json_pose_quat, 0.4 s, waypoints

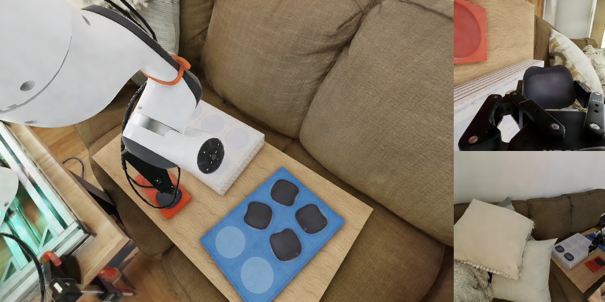R 348 -36 339, -9 85 -52, -3 52 86, 75. Camera 278 -518 880, 30 42 -86, 70 -71 -11
{"arm": {"position": [0.348, -0.036, 0.339], "rotation": [0.031, 0.034, -0.870, -0.491], "gripper": 0.075}}

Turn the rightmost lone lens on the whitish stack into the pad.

{"arm": {"position": [0.307, -0.047, 0.348], "rotation": [-0.117, 0.254, -0.835, -0.474], "gripper": 0.035}}
